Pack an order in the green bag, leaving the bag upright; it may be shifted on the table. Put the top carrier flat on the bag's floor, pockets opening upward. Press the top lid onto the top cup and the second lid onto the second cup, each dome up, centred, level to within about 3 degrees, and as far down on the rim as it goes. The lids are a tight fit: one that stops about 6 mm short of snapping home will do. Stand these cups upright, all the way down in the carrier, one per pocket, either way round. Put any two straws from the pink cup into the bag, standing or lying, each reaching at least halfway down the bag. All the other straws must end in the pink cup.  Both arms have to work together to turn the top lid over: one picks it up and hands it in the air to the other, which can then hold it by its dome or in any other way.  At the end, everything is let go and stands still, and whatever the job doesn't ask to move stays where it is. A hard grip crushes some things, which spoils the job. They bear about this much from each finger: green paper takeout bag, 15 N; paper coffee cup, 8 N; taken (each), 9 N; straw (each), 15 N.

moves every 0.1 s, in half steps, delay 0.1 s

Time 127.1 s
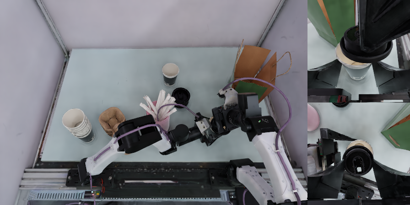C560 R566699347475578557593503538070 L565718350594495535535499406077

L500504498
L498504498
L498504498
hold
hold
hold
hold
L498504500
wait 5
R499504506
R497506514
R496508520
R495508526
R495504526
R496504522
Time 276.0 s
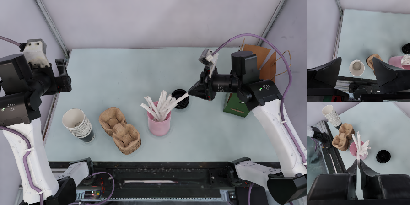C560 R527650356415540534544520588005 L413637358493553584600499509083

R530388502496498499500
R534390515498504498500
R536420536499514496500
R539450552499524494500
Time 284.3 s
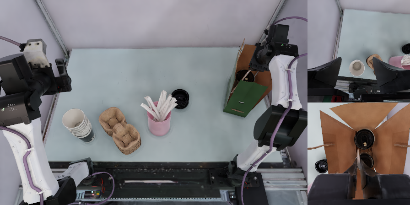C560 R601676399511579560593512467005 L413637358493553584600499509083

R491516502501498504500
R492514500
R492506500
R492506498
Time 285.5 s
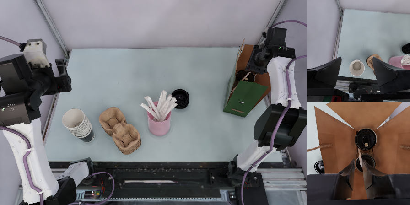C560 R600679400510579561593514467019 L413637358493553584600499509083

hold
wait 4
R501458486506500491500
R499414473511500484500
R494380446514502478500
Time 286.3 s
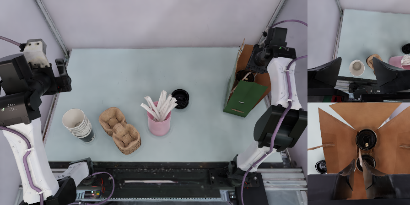C560 R600678400510578562593514467019 L413637358493553584600499509083

R491358421517502475500
R486382406511500476500
R485418399502500478500
R486450404496500481500
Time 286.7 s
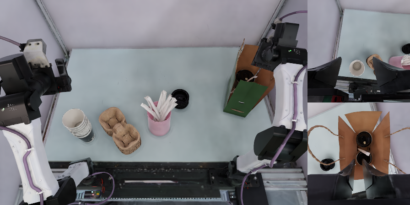C560 R598657390516568571594511468019 L413637358493553584600499509083

R493482431489500486500
R475494442488492487500
R455498448486484487500
R446500453488482487500
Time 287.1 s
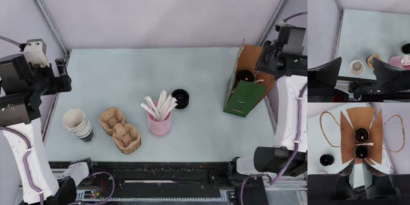C560 R595651380519566573595507469019 L413637358493553584600499509083

R433510466488474487500
R431520480488472489500
R428532494485470491500
R423538499485466491500
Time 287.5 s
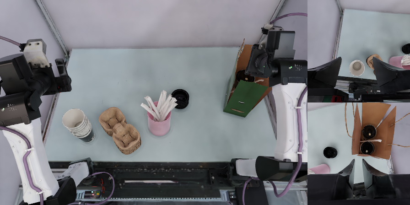C560 R583649376510565575598505482019 L413637358493553584600499509083

R421540499485466491500
R423538499487466491500
R417532496491464492500
R416530494491462492500
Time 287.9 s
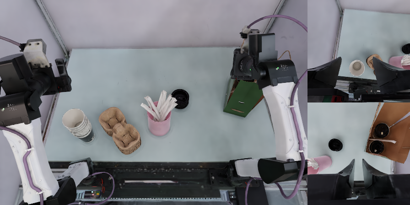C560 R570653375499569573600503499019 L413637358493553584600499509083

R416528494493462493500
R412524491497462493500
R411526486497462495500
R413524485497462495500
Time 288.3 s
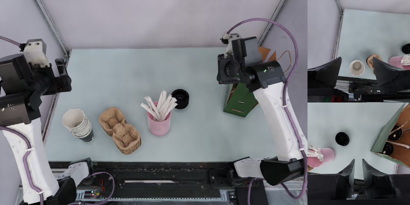C560 R557657373487571569599502517019 L413637358493553584600499509083

R414520481499462496500
R415518477499460496500
R418522474499462496500
R417522467499460496500
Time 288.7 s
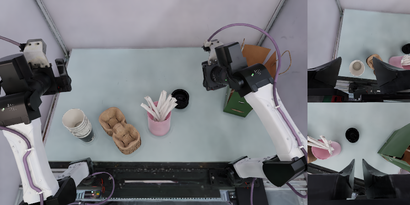C560 R544660369475572564594502535019 L413637358493553584600499509083

R418522463499460496500
R420520462499462494500
R421518456501460496500
R423520454501462496500
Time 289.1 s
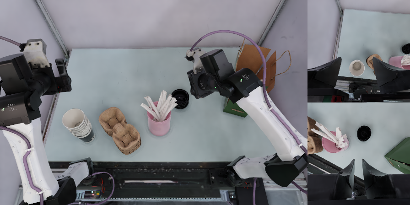C560 R532663362464574557586502552019 L413637358493553584600499509083

R430522453499464496500
R449514468501472496500
R458510473503476496500
R466512477501478496500
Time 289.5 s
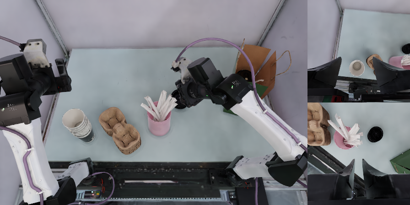C560 R523665355456574550576502564019 L413637358493553584600499509083

R466514475501478494500
R468512475501480496500
R471512480501484496500
R477512483501486496500
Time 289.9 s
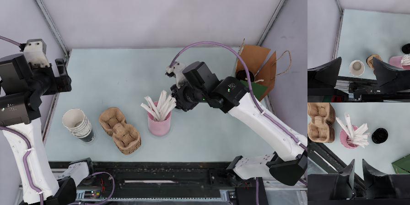C560 R519666352452575546571502570019 L413637358493553584600499509083

R478510486501486496500
R480510486501486496500
R480510486501486496500
R480512488501488496500
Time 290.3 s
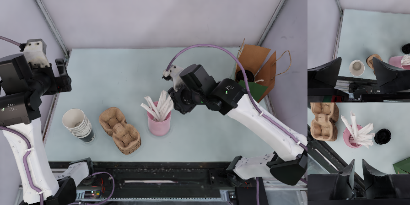C560 R516667349450575544568502573019 L413637358493553584600499509083

R484510491503490496500
R487508495503492496500
R490506498503494496500
R494504501503494496500
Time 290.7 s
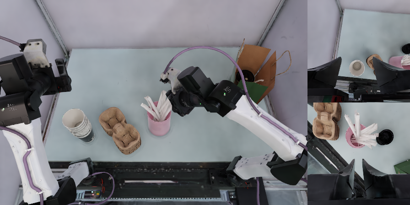C560 R515667348449575543566502575019 L413637358493553584600499509083

R494504501503494496500
R494504501503494496500
R494504501503496496500
R496504501
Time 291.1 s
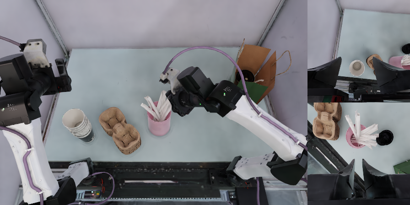C560 R514667348449575542565501576019 L413637358493553584600499509083

R497506504
R499506504
R499506504
R500506502
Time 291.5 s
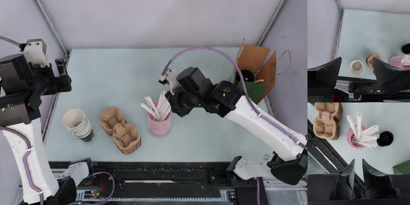C560 R514667347448575542564500577019 L413637358493553584600499509083

R500504502
hold
hold
hold
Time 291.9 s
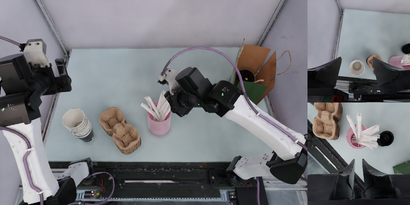C560 R514668348449575542564500577019 L413637358493553584600499509083

hold
R510516512496488509500
R518532524492476521500
R524546531490466531500
R522536533492458539500
R506520524497448546500
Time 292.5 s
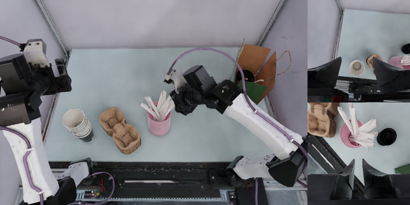C560 R519677353445576535561508579019 L413637358493553584600499509083

R498514520498442551500
R497516518498442551500
R493520515497444546500
R488518508497452538500
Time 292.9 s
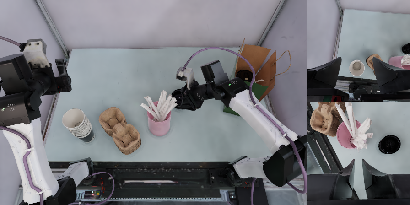C560 R523683359428566521544521587019 L413637358493553584600499509083

R480510498497460534500
R477504491500468529500
R478502489499474524500
R483504493498480522500
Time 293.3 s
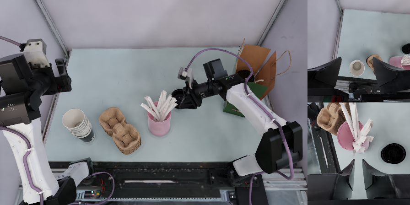C560 R522688361419557508528526593019 L413637358493553584600499509083

R487506495496484520500
R489508494495486517500
R491506494495486517500
R491504494495488515500
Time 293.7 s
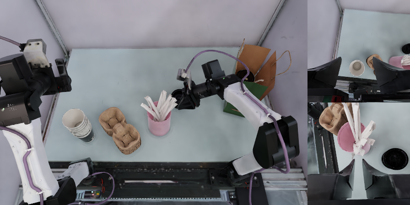C560 R520690362416554503521527594019 L413637358493553584600499509083

R493500493495490515500
R496494489495492513500
R498492487496494511500
R498490487494494511500
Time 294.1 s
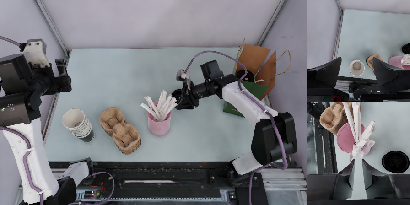C560 R519692363414552501518527595019 L413637358493553584600499509083

R500492488494496509500
R500492488494496509500
R500494488494496509500
R498494489495496507500
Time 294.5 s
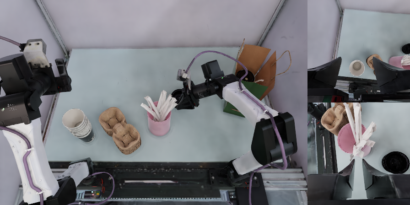C560 R519691363413550500516528595019 L413637358493553584600499509083

R498496491495496503500
R499498494
R501500496
hold
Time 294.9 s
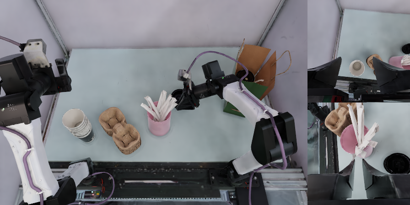C560 R519691361412547498514530594019 L413637358493553584600499509083

hold
R500496502
R499496504
R499494506
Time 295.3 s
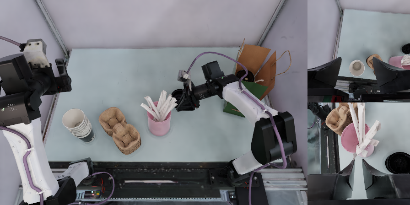C560 R519691361412548497514532594019 L413637358493553584600499509083

R499494506
R499496504
hold
hold
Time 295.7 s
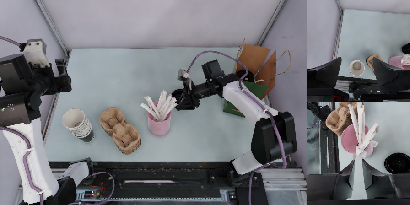C560 R519690361412548497514531594019 L413637358493553584600499509083

hold
R490500498
R480498496
R476496495
R474496497
R479496502
R480494506504504501500
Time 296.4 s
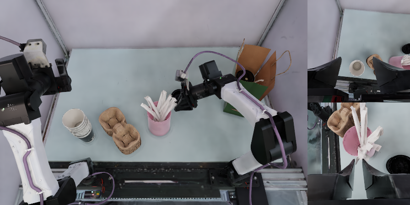C560 R516690360412548496513532594019 L413637358493553584600499509083

R482492509504506501500
R480492510504504501500
R482492509
R486494507
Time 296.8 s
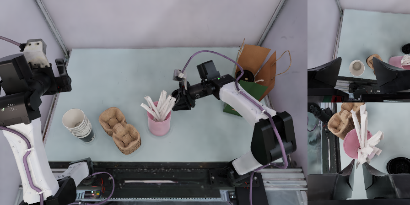C560 R514689360412547496513532594019 L413637358493553584600499509083

R490494510
R492494511504504499495
R492496509504504499495
R492496509504504499493
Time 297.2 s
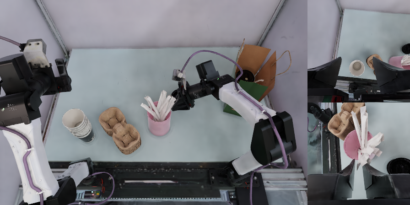C560 R514689360412548497514532594016 L413637358493553584600499509083

R495496507504502501494
R497496505504502501494
R499498504502500500495
hold
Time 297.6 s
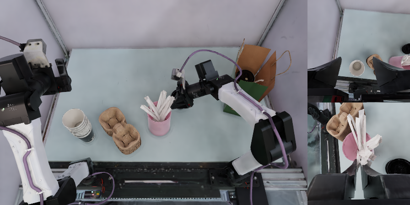C560 R513689362412548499515530594008 L413637358493553584600499509083

hold
R501500494
R501500494
R501500494
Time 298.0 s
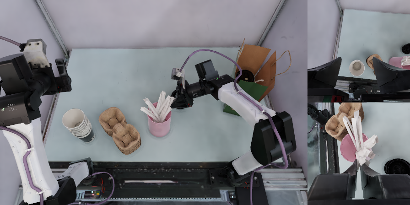C560 R513689362412548499515529594006 L413637358493553584600499509083

R501500494
R501500496
R501500494
R501500496
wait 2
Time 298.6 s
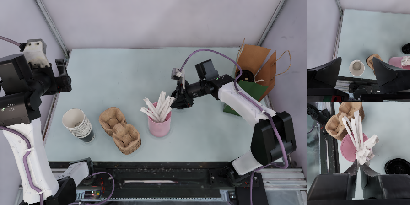C560 R513689362412548499515530594006 L413637358493553584600499509083

hold
hold
hold
hold
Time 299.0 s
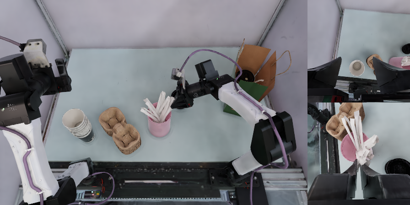C560 R513689362412548499515530594006 L413637358493553584600499509083

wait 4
R505482505
R511466508
R518448512500502500500
R524440515
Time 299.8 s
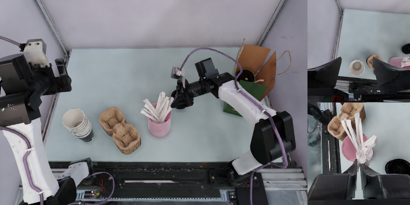C560 R513686362412548497514531594006 L413637358493553584600499509083

R529438516498508498500
R532438514495510495500
R534434515493514493500
R536432513489516492500
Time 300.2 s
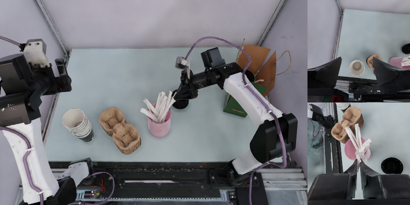C560 R516674365412547500517530594006 L413637358493553584600499509083

R536428513488522489500
R538424514482528488500
R538420514478536486500
R540418514477542483500
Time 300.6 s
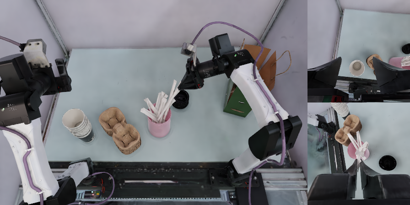C560 R519660367412547506523532592006 L413637358493553584600499509083

R547416509474546485500
R554414505476550487500
R567410499481552494500
R575408492486554499500
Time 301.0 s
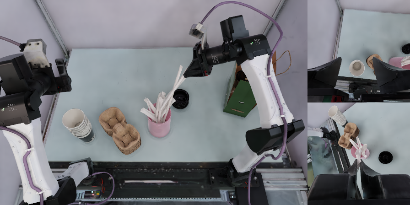C560 R524642369415549518538536585006 L413637358493553584600499509083

R579432501498552500500
R577452515509550498500
R575472533516550493500
R572474547526550491500
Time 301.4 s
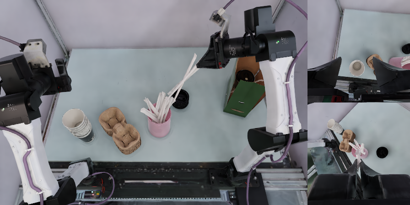C560 R534631369419547534554538575006 L413637358493553584600499509083

R572474569533550488500
R573476586535552487500
R574474598534554484500
R577474605532558482500
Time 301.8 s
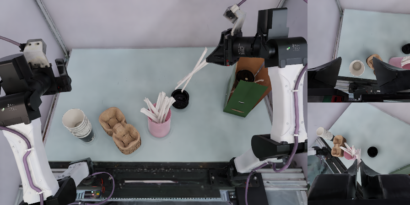C560 R542629374429546552568530567006 L413637358493553584600499509083

R583470604530560481500
R589468607528562481500
R572470588523550486500
R577466587523552486500
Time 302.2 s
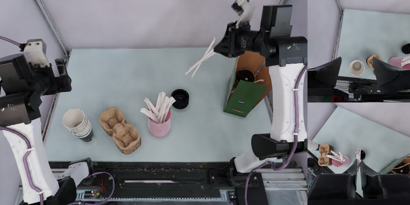C560 R550628385444546569582519554006 L413637358493553584600499509083

R581462583523554486500
R572460569523546488500
R582454571525550489500
R590454569525554489500
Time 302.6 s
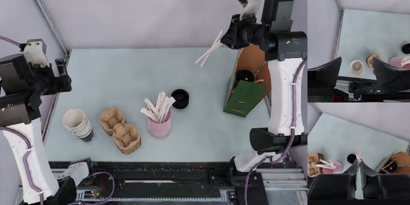C560 R557626393458546579591512541006 L413637358493553584600499509083

R578454558522546490500
R583452557524548491500
R580452550522546492500
R580452548522546492500
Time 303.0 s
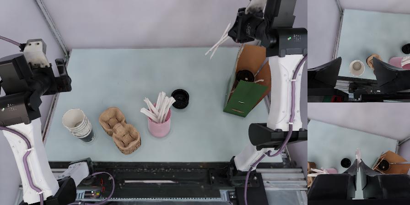C560 R565624399472544585596507528006 L413637358493553584600499509083

R568454540522540494500
R563460533519536496500
R558460528519534496500
R558456528519534496500
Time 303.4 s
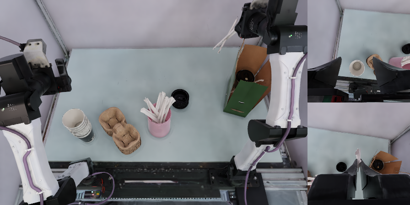C560 R570622402483542589598504517006 L413637358493553584600499509083

R556456527519532496500
R554458525519530498500
R553464523517530497500
R551464520517530497500
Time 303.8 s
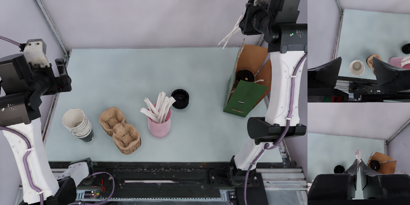C560 R574620404489540591599503511006 L413637358493553584600499509083

R549462520517528497500
R543464519517526497500
R540468516515522497500
R534472513513520498500
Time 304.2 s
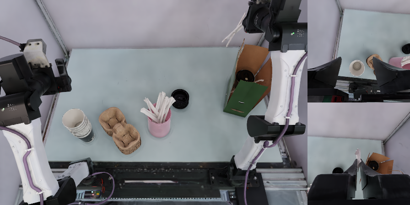C560 R576619405494538592600502506006 L413637358493553584600499509083

R532472512513518498500
R532472512513518498500
R531476508513518498500
R529478508511516498500
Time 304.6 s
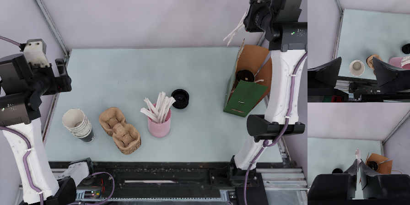C560 R578618406496537593600502504006 L413637358493553584600499509083

R521480508511514498500
R514484503508508500500
R506488501506504499500
R500492498
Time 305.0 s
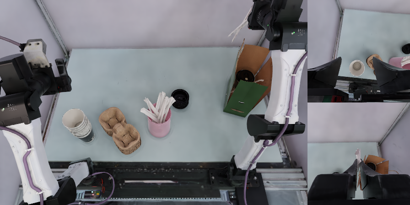C560 R581616408502534594600501498006 L413637358493553584600499509083

R498492491
R496492489
R496492491
R495494493
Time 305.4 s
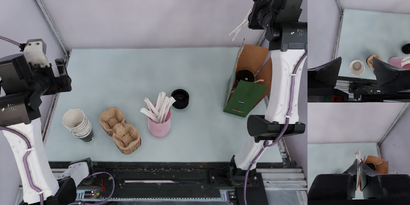C560 R581616407503533594600501497006 L413637358493553584600499509083

R496500497
R498504502
R498504502
R498504502
R498504502
R498504502
R498504502
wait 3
R482506476498488500500
R467512451496478499500
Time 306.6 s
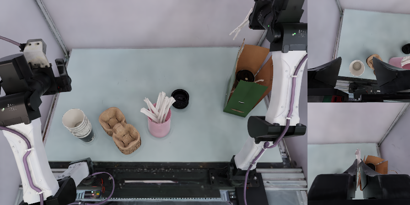C560 R581615407503532595600501497006 L413637358493553584600499509083

R459510437498472500500
R452492423504466499500
R448482420509462498500
R452490435507464497500
